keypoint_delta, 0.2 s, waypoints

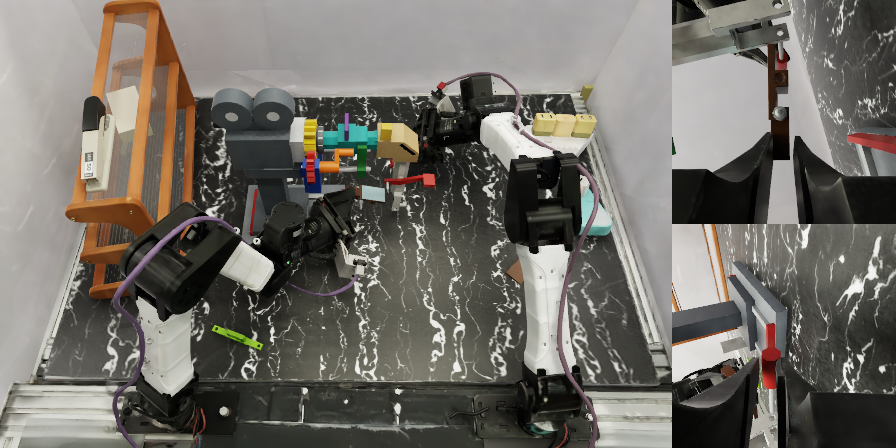R 102 843 681, -86 46 21, 47 88 0, 13. L -1 826 562, 80 20 57, -25 97 1, 13. Camera 921, -3 85 52, 100 4 0

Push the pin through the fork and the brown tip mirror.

R500500500506511499494488499 L505501495499486504493511505
